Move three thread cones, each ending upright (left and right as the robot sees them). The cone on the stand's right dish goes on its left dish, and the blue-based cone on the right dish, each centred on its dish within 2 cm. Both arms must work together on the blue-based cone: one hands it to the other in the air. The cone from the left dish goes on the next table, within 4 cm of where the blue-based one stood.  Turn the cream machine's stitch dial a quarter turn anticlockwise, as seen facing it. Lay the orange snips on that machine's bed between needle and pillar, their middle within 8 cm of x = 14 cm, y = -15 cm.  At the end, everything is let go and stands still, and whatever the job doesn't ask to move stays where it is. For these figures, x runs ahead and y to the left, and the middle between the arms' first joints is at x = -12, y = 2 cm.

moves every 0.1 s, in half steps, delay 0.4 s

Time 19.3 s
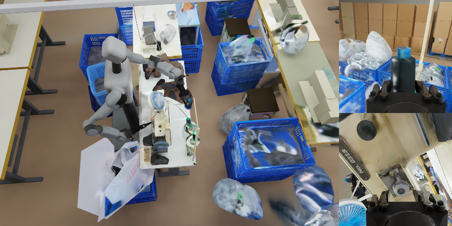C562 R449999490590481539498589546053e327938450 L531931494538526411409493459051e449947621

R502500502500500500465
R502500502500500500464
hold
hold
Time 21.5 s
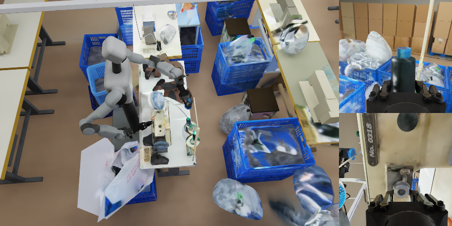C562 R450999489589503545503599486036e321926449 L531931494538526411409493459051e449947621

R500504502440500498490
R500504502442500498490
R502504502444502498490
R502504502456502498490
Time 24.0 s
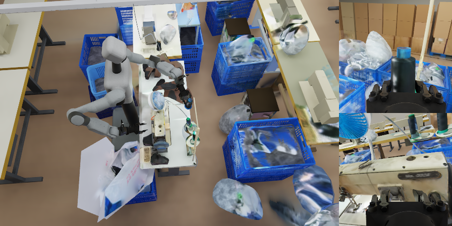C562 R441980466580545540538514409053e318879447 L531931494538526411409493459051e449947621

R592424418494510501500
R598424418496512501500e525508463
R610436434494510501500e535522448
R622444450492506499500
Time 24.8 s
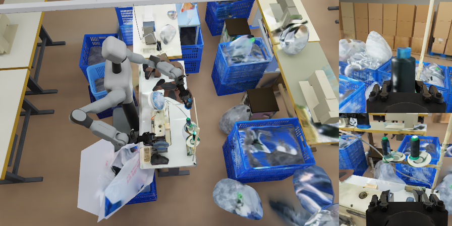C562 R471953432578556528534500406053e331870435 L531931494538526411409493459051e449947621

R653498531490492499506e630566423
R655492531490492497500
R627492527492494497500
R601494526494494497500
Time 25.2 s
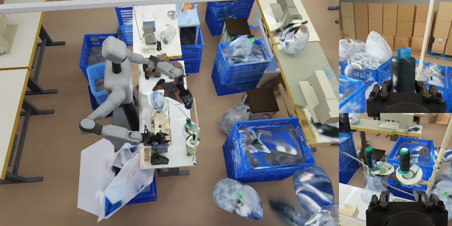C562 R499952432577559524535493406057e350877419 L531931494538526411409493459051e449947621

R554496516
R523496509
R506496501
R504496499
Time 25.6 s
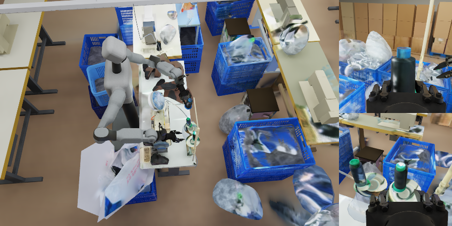C562 R523952435577560523538487408060e369886409 L531931494538526411409493459051e449947621

R504496499
R504498501
hold
hold
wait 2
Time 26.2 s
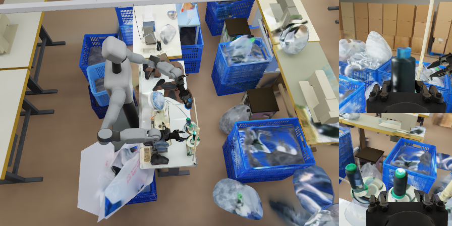C562 R526951436577560523538486409060e375888408 L531931494538526411409493459051e449947621

R514510504
R527520508
R544534516
R554544519502500500500
R557548524
R553548523
R546540520
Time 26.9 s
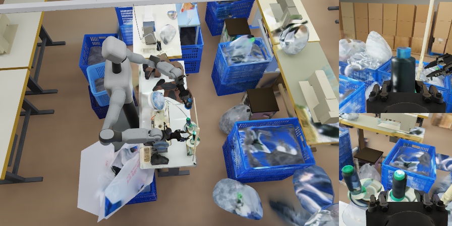C562 R531953437577559522538485409060e380890407 L531931494538526411409493459051e449947621

R536534517
R524526513
R517520510
R507512505500500502460
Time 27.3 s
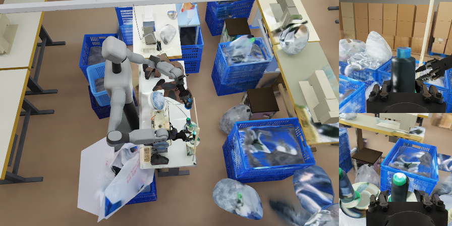C562 R542961440577559523537486408060e391894407 L531931494538526411409493459051e449947621

R502508502500500500460
R500504500500500500460
R498504500500500500460
R498488500500500502460
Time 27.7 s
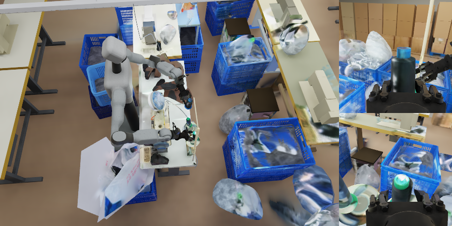C562 R546964442577559523538486408050e396896407 L531931494538526411409493459051e449947621

R498474500500500502460
R500462500
R502452500
R502466500
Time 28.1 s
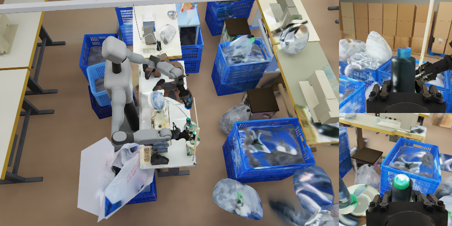C562 R546964442577560523538486408043e396896407 L531931494538526411409493459051e449947621

R502482500
R500496500
R498496500
R498496500
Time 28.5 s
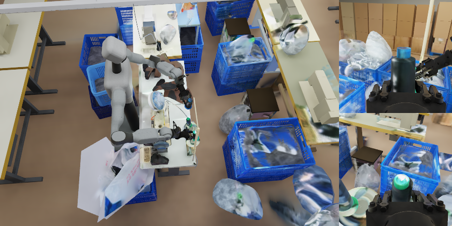C562 R546958442577560522538486408043e396896407 L531931494538526411409493459051e449947621

R500496500
hold
hold
hold
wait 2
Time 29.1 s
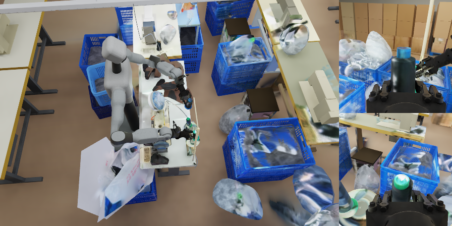C562 R546958442577560523538486408043e393895407 L531931494538526411409493459051e449947621

R471498492
R442498482
R410512451500494500490
R392526431500488502490
R389544396497482504490
R395552383497476504490
R413576383495480503490
R431592400497482504490
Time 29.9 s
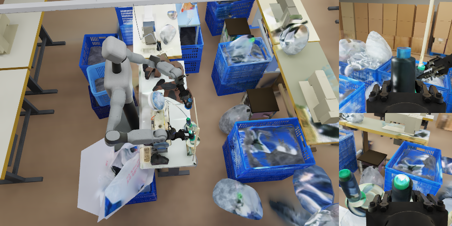C562 R531958438576558529544487411043e384891407 L531931494538526411409493459051e449947621

R456622439499488506490
R479642465497496506490
R488658496
R494662503
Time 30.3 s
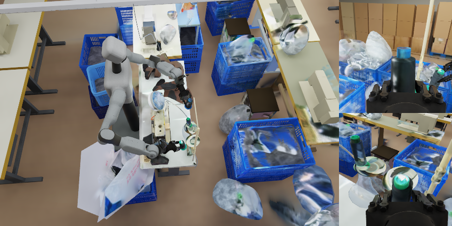C562 R514968420570557542560486421043e378887408 L531931494538526411409493459051e449947621

R493650505
R493636507
R495602505
R493578505
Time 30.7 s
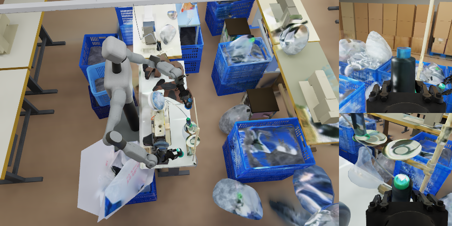C562 R512994415569558543561485422043e390892407 L531931494538526411409493459051e449947621

R496546501
R496532499
R498518500500500500524
R498512500500500500524
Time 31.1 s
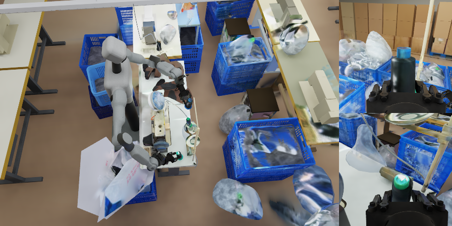C562 R512999416568559543561486422043e402899408 L531931494538526411409493459051e449947621

R496510499500500502521
R494508497500500502506
R494508499
R494510499
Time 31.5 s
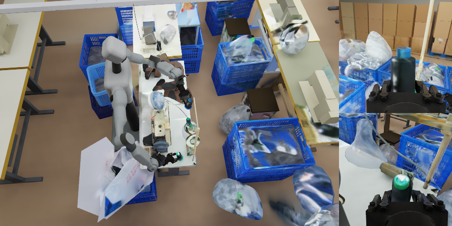C562 R512999416569558544561486422059e405901408 L531931494538526411409493459051e449947621

R496506501
R498504500
hold
hold
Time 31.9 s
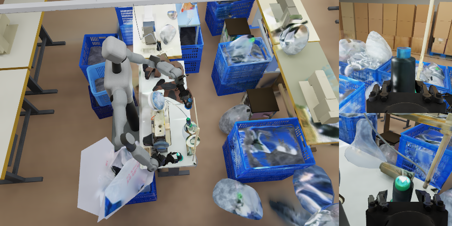C562 R511999416568559544561486422065e405902408 L531931494538526411409493459051e449947621

hold
R489484492
R478468485
R463442473
R458424468
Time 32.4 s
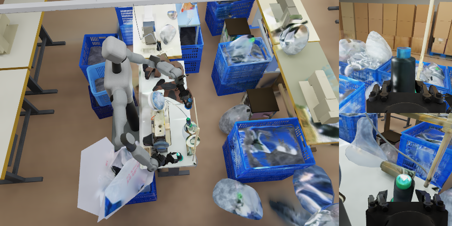C562 R511999416568559544562486422065e404901408 L531931494538526411409493459051e449947621

R464398471504502499500
R471380478508500499500
R484356486510500497500
R491346491512500498500
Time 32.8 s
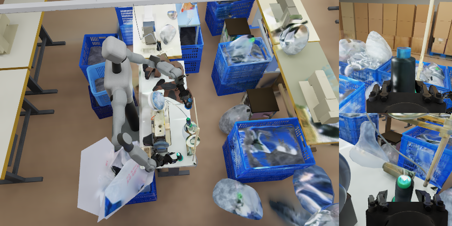C562 R505999413567559544562487423065e397896407 L531931494538526411409493459051e449947621

R496338497513498496500
R498342502513498496500
R505356525510498497500
R512370546508496497500e448496511
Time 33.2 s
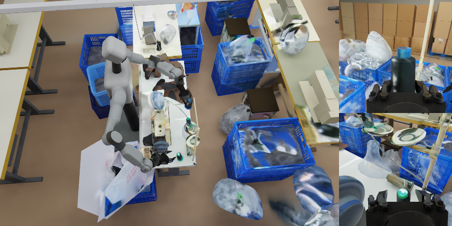C562 R500985412565557550563495423065e383887407 L531931494538526411409493459051e449947621

R521386584508492497500e460504509
R532396603507492495500
R536408620505490497500
R534412622505490497500
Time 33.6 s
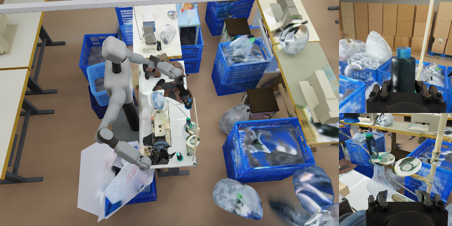C562 R500959417564553555565501424065e372884409 L531931494538526411409493459051e449947621

R534412624506490497500
R535414626506488497500
R535414628506488497505
R535412630506488497505
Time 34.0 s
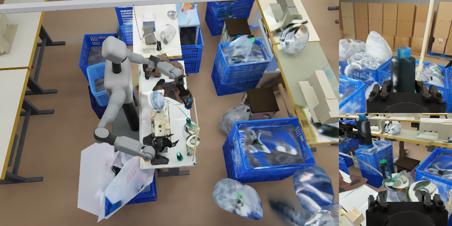C562 R506941438562550561568504427065e369885410 L531931494538526411409493459051e449947621

R533414628506488497505
R534416624505488497500
R526430603505490497500
R521442586505492497500
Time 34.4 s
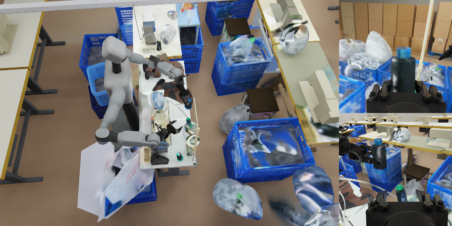C562 R513926461558548566572508431068e374888408 L531931494538526411409493459051e449947621

R510468546
R503484523
R499496504
hold
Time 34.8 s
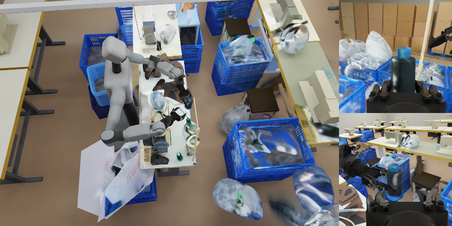C562 R519913480555545570576510435070e383892407 L531931494538526411409493459051e449947621

R500496502
R500496502
hold
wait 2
R508506513
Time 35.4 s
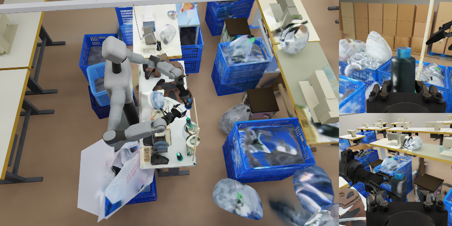C562 R519911483554544571576509436070e386893407 L531931494538526411409493459051e449947621

R519514527
R528526546 Le509478523
R535534557 Le512470530
R534536561 L503502505
R532534559
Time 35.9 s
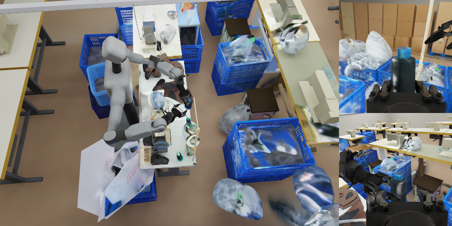C562 R521912485555544571576509436070e389894407 L531931494538526411409493459051e449946622

R530530548 Le512468528
R525524542 Le515458534
R519518527 L503502505
R512514518
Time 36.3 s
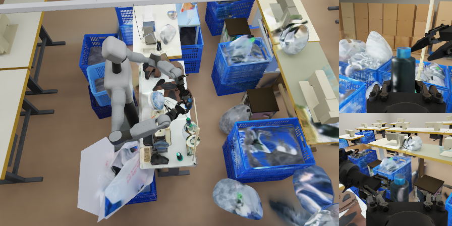C562 R528917495555544571576508436070e398897407 L531930494538526411409494459051e451943625

R507510507502500500460 Le513462526
R504506501502500500460 Le516452532
R502506498500502502460 L503502505
R500506500500500502460 L505500505
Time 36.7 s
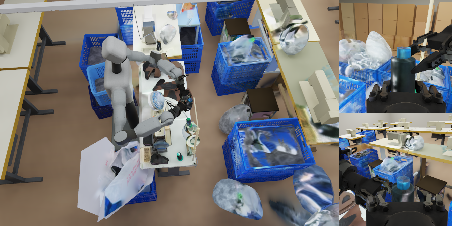C562 R532921501554544571577509436070e404899408 L531930494538526411409494459051e452939628

R500504500500500502460 L503500505498498500529
R498504500500500500460 L504498503498500500529
L502500502500500502526e508472515
L498504500500500502509e506476513
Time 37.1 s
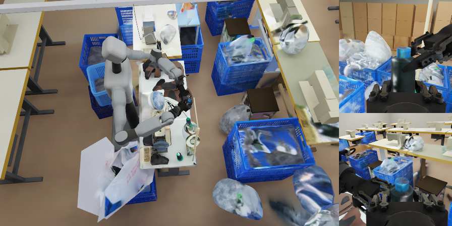C562 R533921501555544571576509436048e404899408 L531931494538526411409493459051e454935630

R503498496 L500504502
L496504497
L498502498
hold
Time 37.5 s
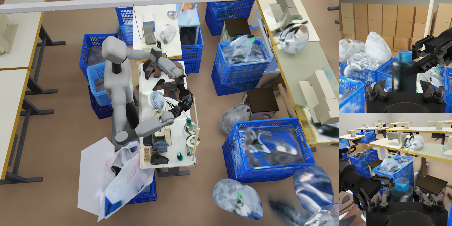C562 R532922502554544572576510436048e405899408 L532930494538526411409493459079e454933632

hold
hold
hold
hold
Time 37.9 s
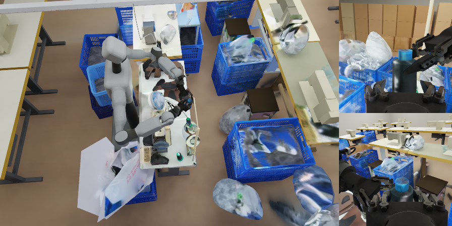C562 R532922501554544572576510436048e405899408 L531931494538526411409493459079e454932632

hold
R506500483
R515500466
R525500435500506502490
R530502415500510502490
R528502387500522500490
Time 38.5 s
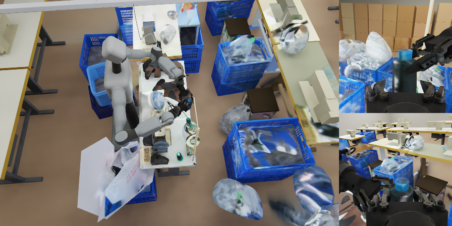C562 R533922501554544572577509436048e404899408 L531930494538526411409493459079e454932632

R524504370500530500490
R518510355500538502490
R517512349500544502490
R512520354500544502490
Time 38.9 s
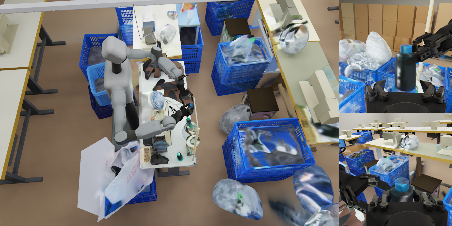C562 R538921485559544568572509431048e401898407 L531930494538526411409493459079e454932632

R509528362500540502490
R505560388500534502490
R505586406500532502490
R498614437499524504490
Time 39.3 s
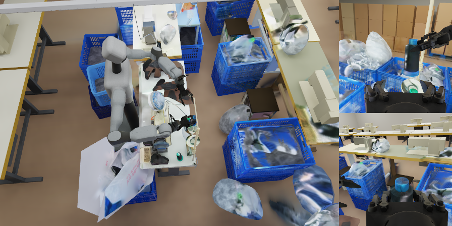C562 R543923455576544548549510413048e391894407 L531930494538526411409493459079e454932632

R497622465499516504490
R494614487499506504490
R494600499501502504490
R498576502
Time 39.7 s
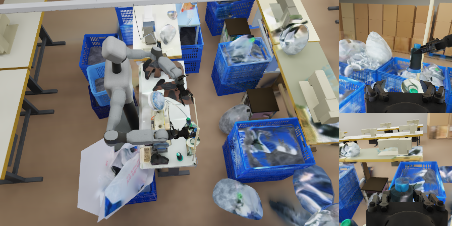C562 R545936435586543529528509404048e386892407 L531930494538526411409493459079e454932632

R499560504
R499538506
R499526506
R499514504500498500522
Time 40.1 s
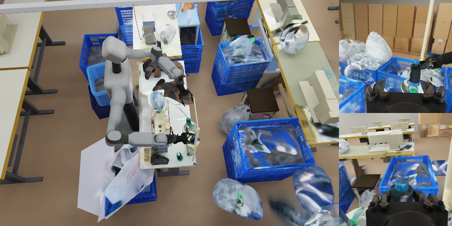C562 R544954432586544526524509403048e388892407 L531930494538526411409493459079e454932632

R501510504500500500522
R499506504500500502520
R499508506500498502507
R499506508
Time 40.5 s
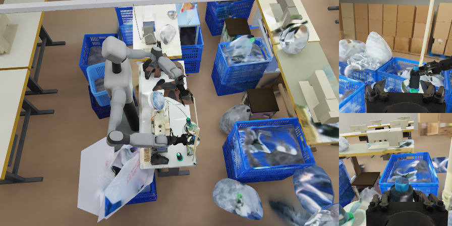C562 R544959432586544526524509403049e390892407 L531930494538526411409493459079e454932632

R499504508
R499504504
R500504502
hold
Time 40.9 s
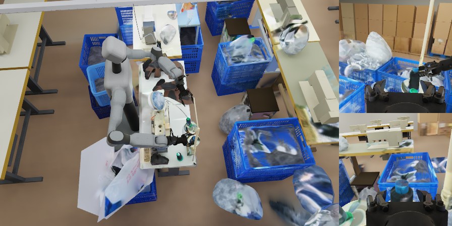C562 R544959432586544526524509403069e390892407 L531930494538526411409493459079e454932632

hold
R482494496
R467486489
R444474484
